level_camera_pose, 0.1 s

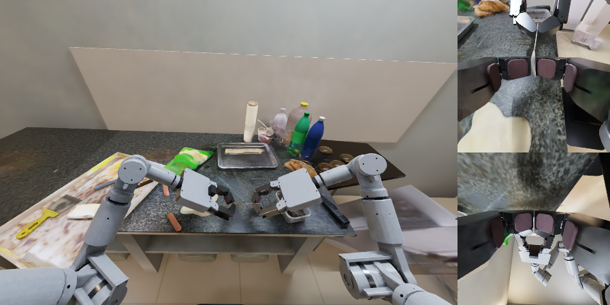R 124 617 426, -82 57 1, -1 0 -100, 4. L 55 626 424, 79 61 8, 9 1 -100, 4. Base. Camera 691, 2 60 80, 100 -4 0
R531654356418557501499500400004 L514656356579561508509501400004 B500500500

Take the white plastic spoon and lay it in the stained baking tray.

R532654357418557501499500400004
